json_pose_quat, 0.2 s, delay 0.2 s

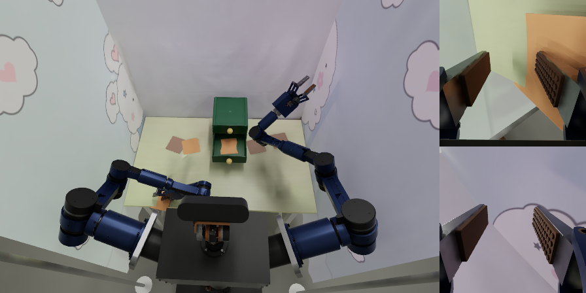R 654 -382 476, 45 -69 57, -20 -70 -69, 46. L 266 322 34, 6 77 -63, -4 -63 -77, 45. Camera -187 -29 1282, 52 3 -85, 4 -100 -1
{"right": {"position": [0.654, -0.382, 0.476], "rotation": [0.000, -0.254, 0.390, -0.885], "gripper": 0.046}, "left": {"position": [0.266, 0.322, 0.034], "rotation": [0.427, -0.904, 0.032, -0.016], "gripper": 0.045}}

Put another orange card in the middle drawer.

{"right": {"position": [0.655, -0.379, 0.475], "rotation": [0.004, -0.256, 0.390, -0.884], "gripper": 0.045}, "left": {"position": [0.262, 0.323, 0.034], "rotation": [0.427, -0.904, 0.028, -0.014]}}
